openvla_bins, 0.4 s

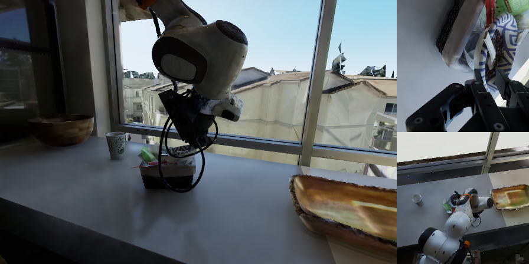R -24 35 603, -25 63 73, -45 -75 49, 24. Camera 333, 2 -97 -22

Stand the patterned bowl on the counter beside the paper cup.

122 144 145 128 128 128 72
